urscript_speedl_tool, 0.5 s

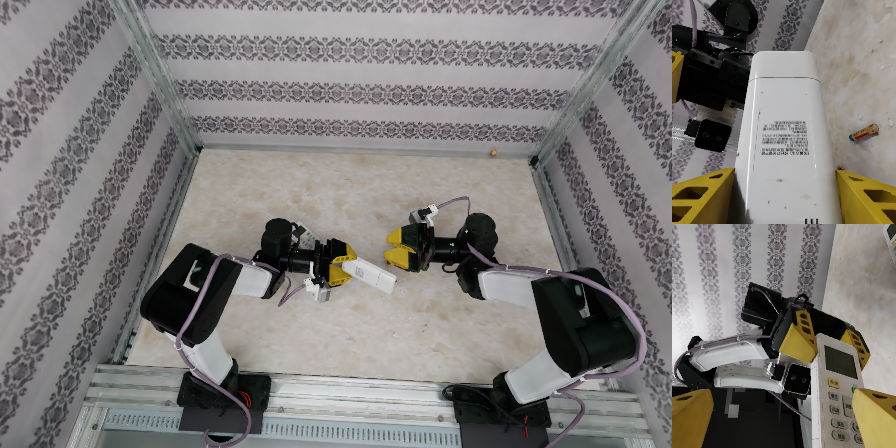R 117 682 368, -100 4 8, 4 100 8, 79. L 28 739 353, 99 13 -5, -14 93 -34, 53. Camera 872, -1 85 53, 100 1 0

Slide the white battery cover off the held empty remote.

speedl(in_tool([-0.019, 0.025, 0.062, -0.52, -0.01, -0.51]), a=5) # right
rq_move(51) # right
speedl(in_tool([-0.002, 0.061, -0.016, -0.31, -0.14, -0.63]), a=5) # left
rq_move(150) # left
